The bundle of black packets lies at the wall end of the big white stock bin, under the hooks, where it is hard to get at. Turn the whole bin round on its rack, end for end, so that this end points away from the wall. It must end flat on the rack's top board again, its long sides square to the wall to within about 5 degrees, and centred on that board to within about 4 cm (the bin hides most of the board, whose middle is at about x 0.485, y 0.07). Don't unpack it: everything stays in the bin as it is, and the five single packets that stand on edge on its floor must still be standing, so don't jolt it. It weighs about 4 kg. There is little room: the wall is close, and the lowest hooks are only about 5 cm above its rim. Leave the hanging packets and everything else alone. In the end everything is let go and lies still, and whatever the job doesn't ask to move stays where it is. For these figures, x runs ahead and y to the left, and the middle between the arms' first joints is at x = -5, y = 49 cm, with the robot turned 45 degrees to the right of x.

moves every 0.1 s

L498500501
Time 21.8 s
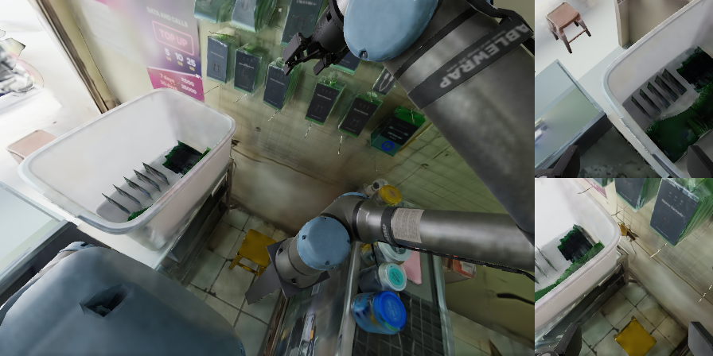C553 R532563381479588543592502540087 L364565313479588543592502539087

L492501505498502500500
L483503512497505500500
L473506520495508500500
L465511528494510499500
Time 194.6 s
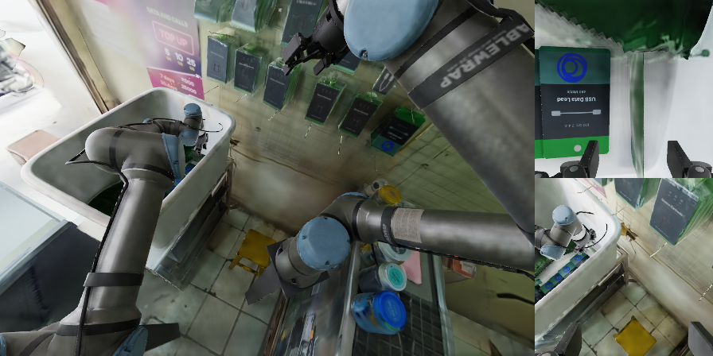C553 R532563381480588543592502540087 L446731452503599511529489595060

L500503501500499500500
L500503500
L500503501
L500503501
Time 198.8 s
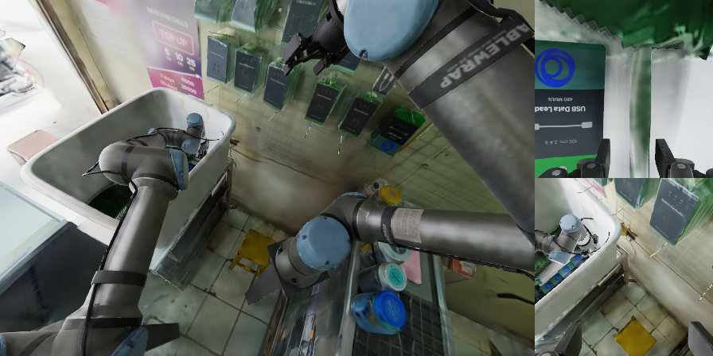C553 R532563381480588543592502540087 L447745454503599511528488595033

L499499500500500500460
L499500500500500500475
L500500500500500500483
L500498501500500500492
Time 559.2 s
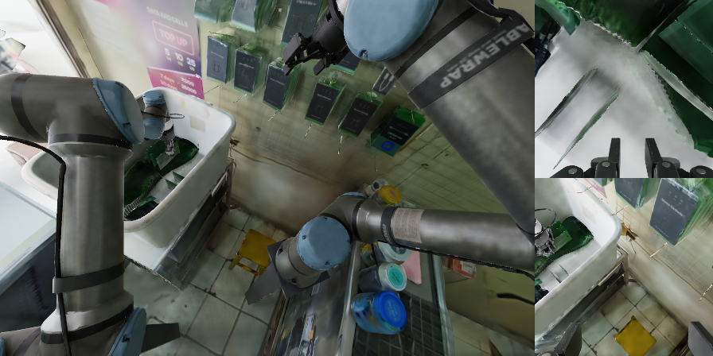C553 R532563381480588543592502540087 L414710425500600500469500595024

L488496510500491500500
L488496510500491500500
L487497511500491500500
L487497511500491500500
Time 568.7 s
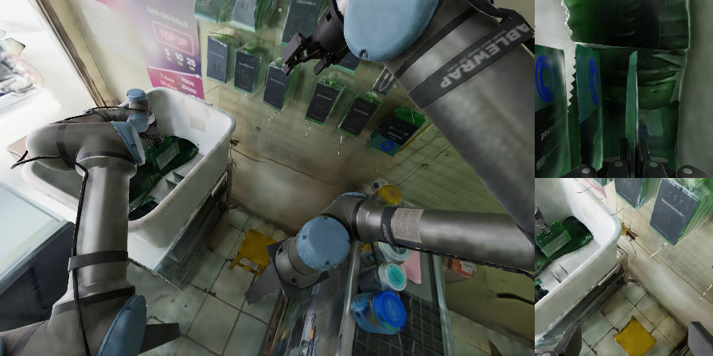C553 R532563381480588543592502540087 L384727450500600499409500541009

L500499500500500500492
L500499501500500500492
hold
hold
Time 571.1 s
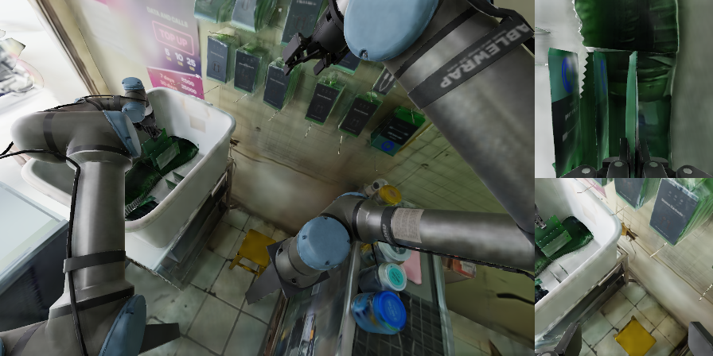C553 R532563381480588543592502540087 L385714449500600499409500541009

L501484500
L502480501
L502480501
L502481500
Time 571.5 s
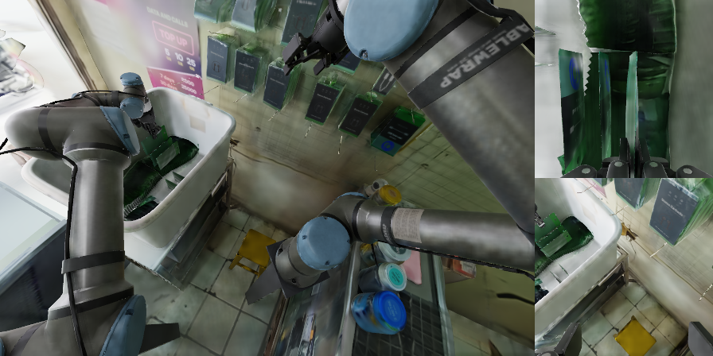C553 R532563381480588543592502540087 L385709449500600499409500541009

L501486500
L503486500
L504485499
L506480499
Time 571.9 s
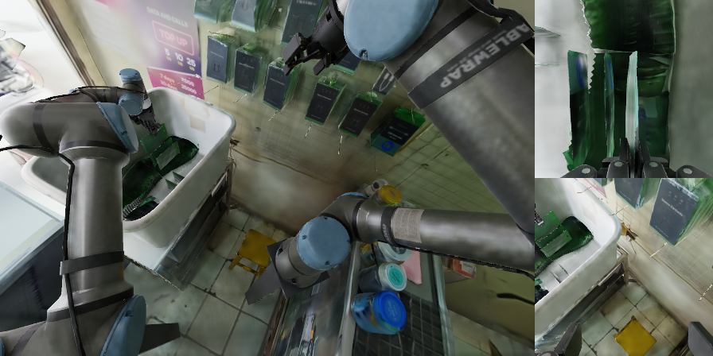C553 R532563381480588543592502540087 L386705449500600499409500541009

L505481498
L506481499
L504487499
L507489498501503500492
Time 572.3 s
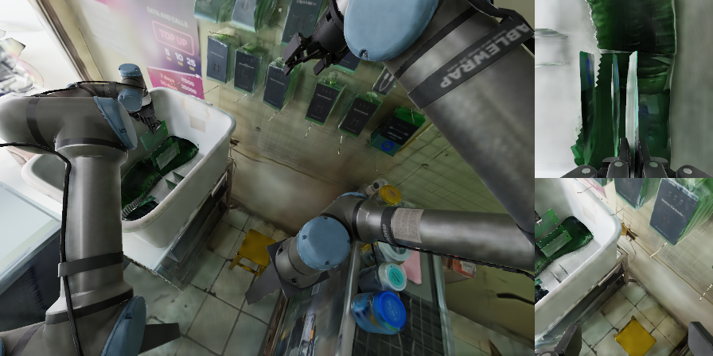C553 R532563381480588543592502540087 L388700448500600499409500541009

L510492496500507500492
L514490495501510500492
L515490495500510500492
L513490495501508500492
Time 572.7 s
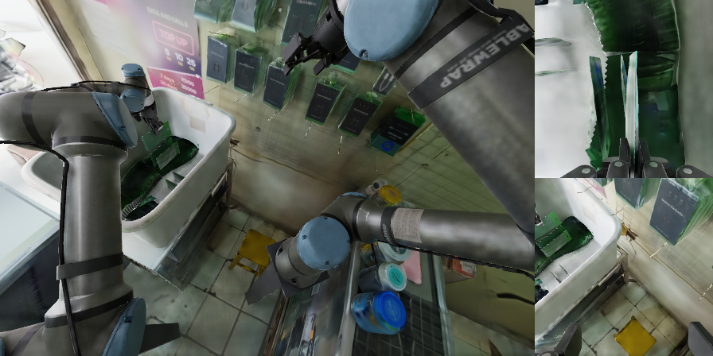C553 R532563381480588543592502540087 L392698446500600499414501551009

L513491496500508500492
L513493495501509500492
L515493495501510500492
L515493494501510500492
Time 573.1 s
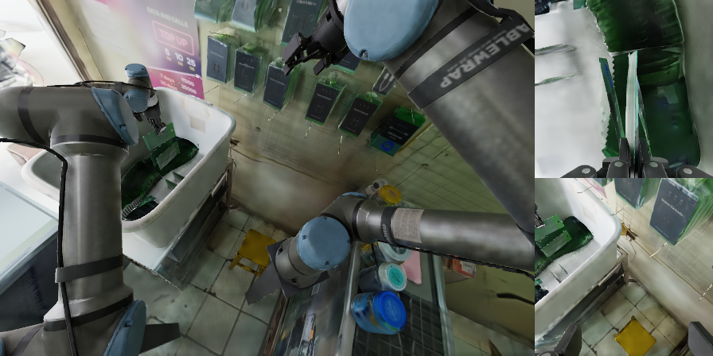C553 R532563381480588543592502540087 L397696444500600499420500560009

L514493495500509500492
L513494494500509500492
L514494494500509500492
L515495494501509500492
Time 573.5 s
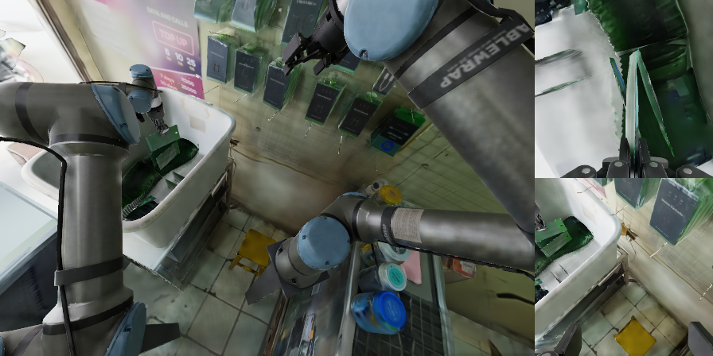C553 R532563381480588543592502540087 L402695441500600499427501569009

L515494494501509500492
L513495494501509500492
L514495494500509500492
L514497495500509500492
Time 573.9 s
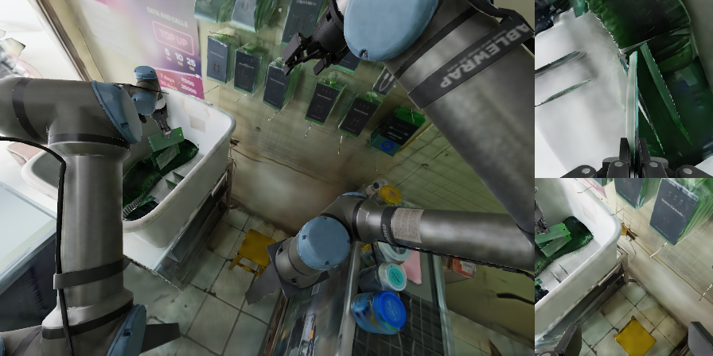C553 R532563381480588543592502540087 L407695439500600499436501577009

L515497494501509500492
L515497494501510500492
L514496494501509500492
L514497495500509500492
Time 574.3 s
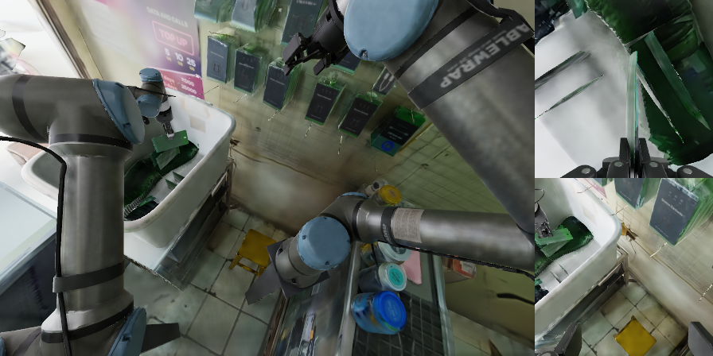C553 R532563381480588543592502540087 L412695436500600499445501584009

L514498494500509500492
L515499494501510500492
L515499493501510500492
L513499494501508500492
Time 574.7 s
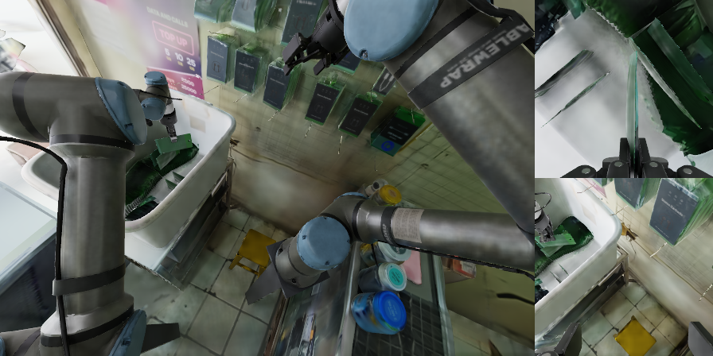C553 R532563381480588543592502540087 L418695434500600499455501589009

L513500494500508500492
L513501494500509500492
L514502494500510500492
L514502494501510500492
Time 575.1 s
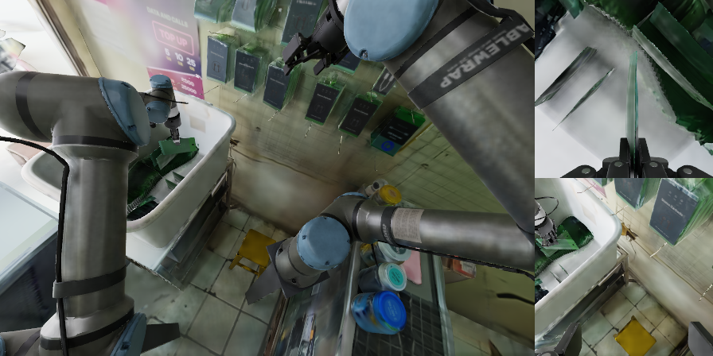C553 R532563381480588543592502540087 L422697431500600499466501594009

L513501495501509500492
L512503495501509500492
L511505495501509500492
L512507495501509500492
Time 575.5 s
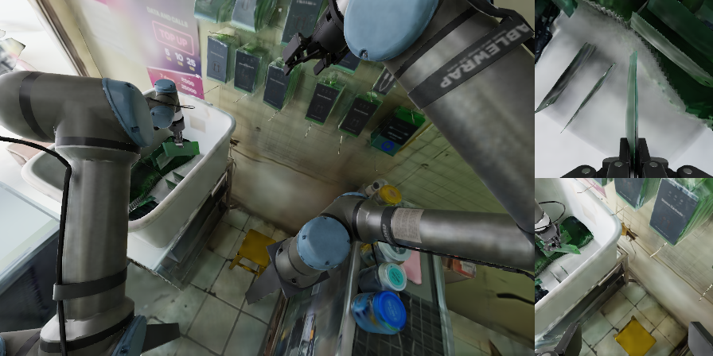C553 R532563381480588543592502540087 L427699429500600500477501597009

L512507495500510500492
L511506496500509500492
L509511495500509500492
L508513495500508500492
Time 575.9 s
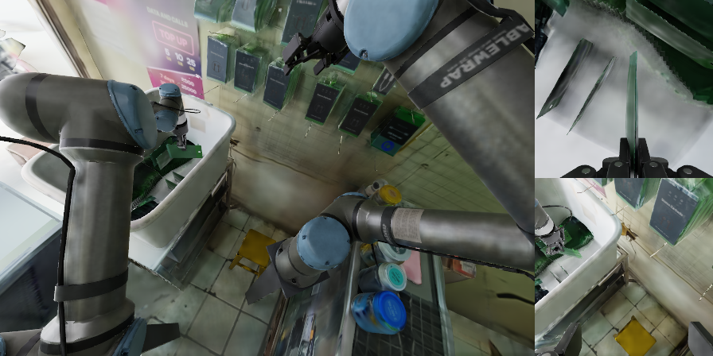C553 R532563381480588543592502540087 L430702428500600500488500599009

L508515495500509500492
L508514495500510500492
L507514495500509501492
L505514496500509501492
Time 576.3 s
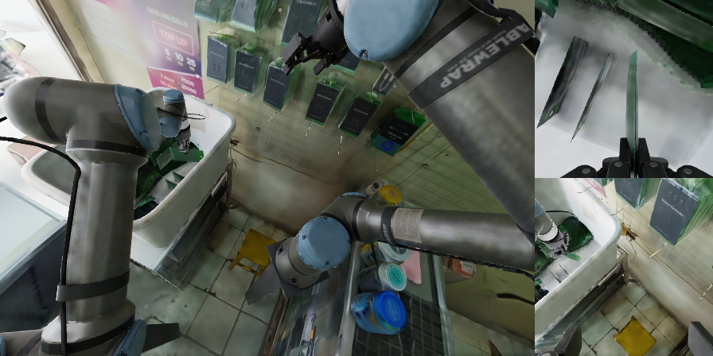C553 R532563381480588543592502540087 L433707426500600500499500600009

L504516497500509500492
L503517497500510500492
L504517497500510500492
L503515498500509500492
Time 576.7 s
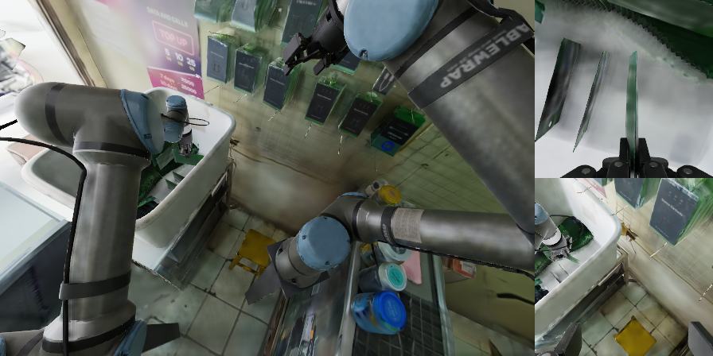C553 R532563381480588543592502540087 L434713425500600500511500599009

L503515498500509500492
L502515499500509500492
L502515500500509500492
L501516500500509500492
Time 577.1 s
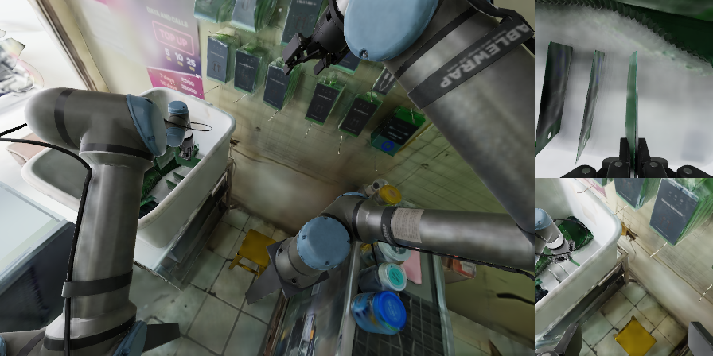C553 R532563381480588543592502540087 L435719425500600499522501597009

L501515500500508500492
L500515500500509500492
L500515500500509500492
L500516500500510500492
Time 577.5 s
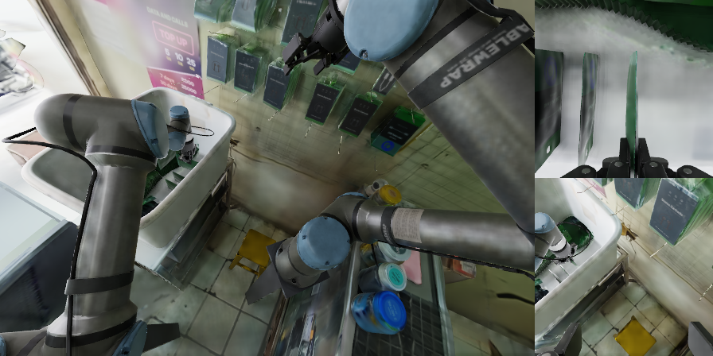C553 R532563381480588543592502540087 L435724424500600499533501594009

L500516500501510500492
L500514500501509500492
L500514500500505500492
L500516498
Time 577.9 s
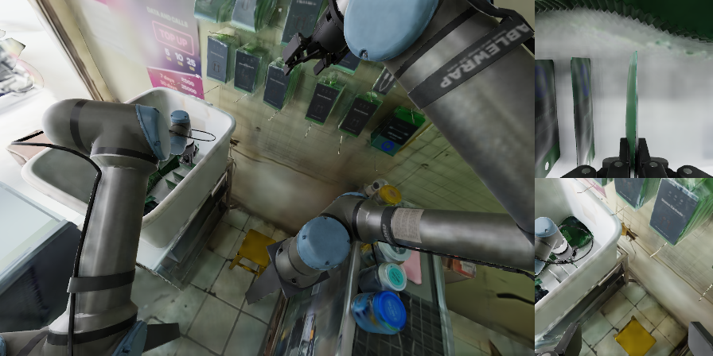C553 R532563381480588543592502540087 L435730424500600499542500591009

L500516499
L500515499
L499513500
L499512500
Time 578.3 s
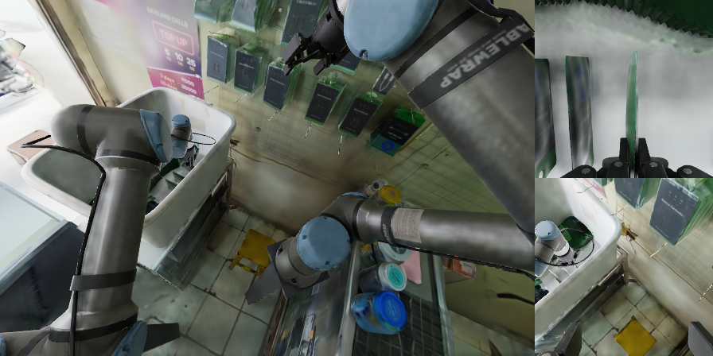C553 R532563381480588543592502540087 L435735424500600499542501591009

L499510500
L499510500
L499509500
L499508500
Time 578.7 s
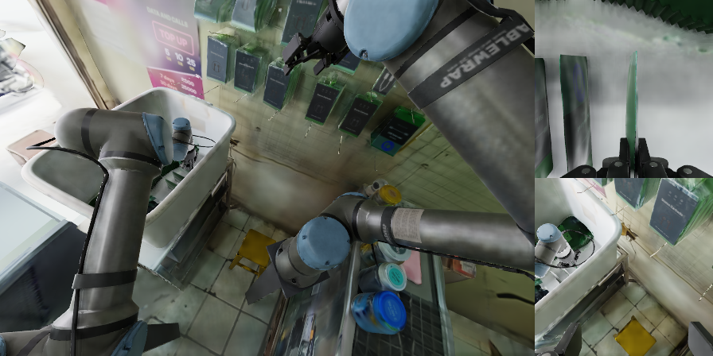C553 R532563381480588543592502540087 L435739424500600499542501591009

L499507501
L499506501
L499506501
L499505500
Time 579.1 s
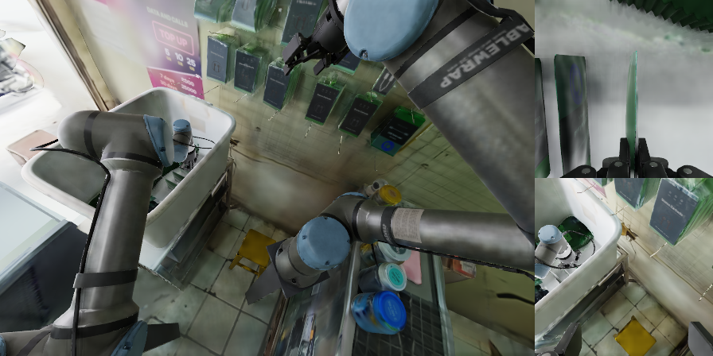C553 R532563381480588543592502540087 L435741424500600499542501591009

L499505500
L499504500
L499504501
L499503501
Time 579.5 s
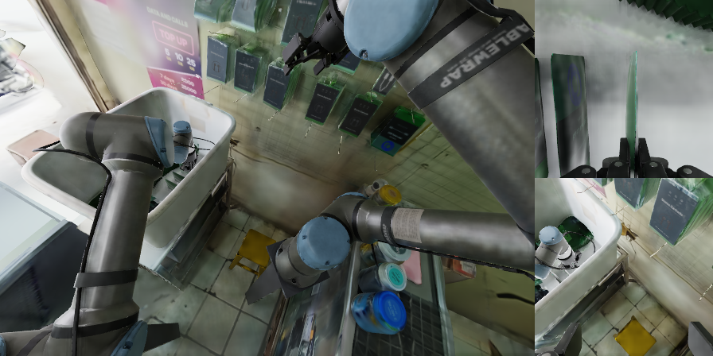C553 R532563381480588543592502540087 L435743424500600499542501591009

L499503501
hold
L499502500
hold
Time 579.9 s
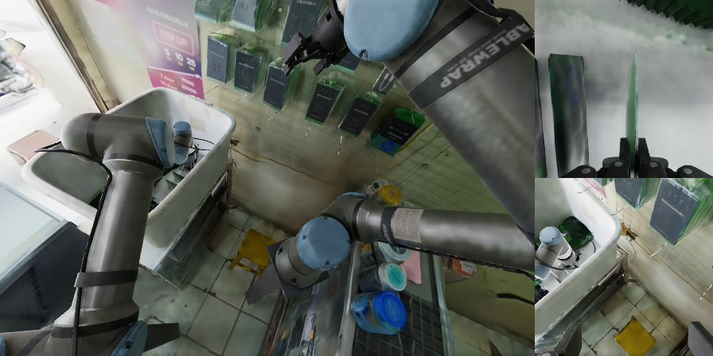C553 R532563381480588543592502540087 L435744424500600499542501591009

L499502500
L499503500
L499503500
L499502501
L499502501
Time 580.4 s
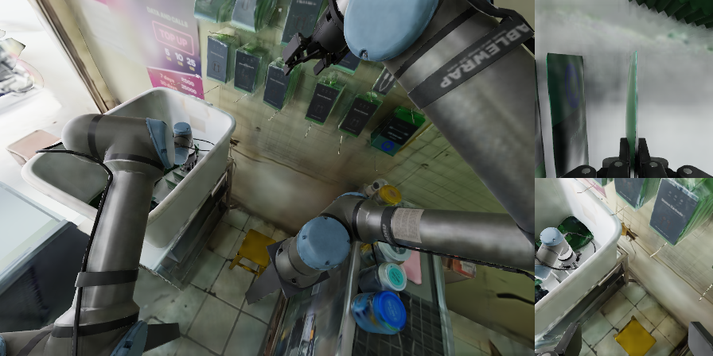C553 R532563381480588543592502540087 L435745424500600499542501591009

L499503501
L499502500
L499502500
hold
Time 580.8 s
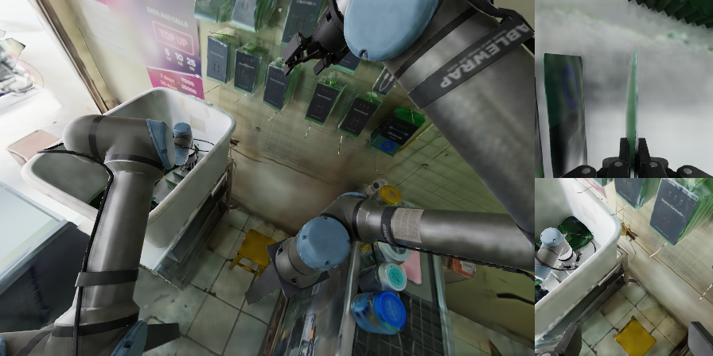C553 R532563381480588543592502540087 L435746424500600499542501591009

hold
hold
hold
hold
L499501500500500500514
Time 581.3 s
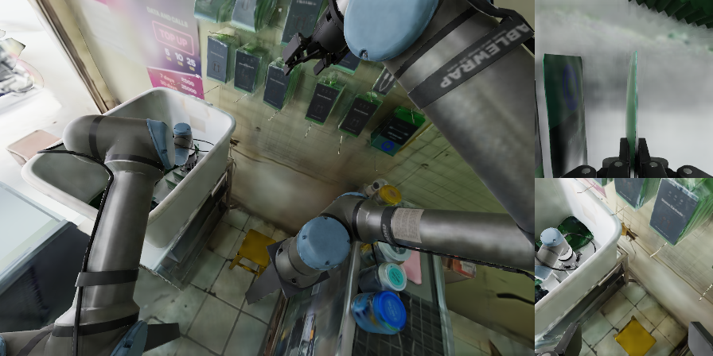C553 R532563381480588543592502540087 L435746424500600499542500591009

hold
hold
L500500501501500500494
L500500501501500500490
